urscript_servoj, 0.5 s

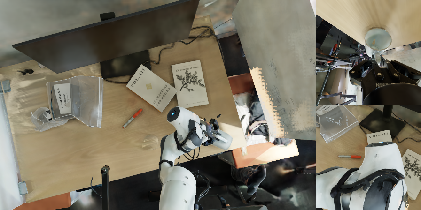R joints 36 53 -36 -100 -10 119 130, 544 -105 101, -35 -62 -70, 87 -49 0, 24. Camera 617 168 1408, 9 0 -100, -11 -99 -1
servoj([0.6250, 0.9186, -0.6338, -1.7507, -0.1727, 2.0727, 2.2768])
rq_move(185)

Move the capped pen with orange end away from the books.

servoj([0.6249, 0.9039, -0.6316, -1.7570, -0.1733, 2.0701, 2.2730])
rq_move(152)
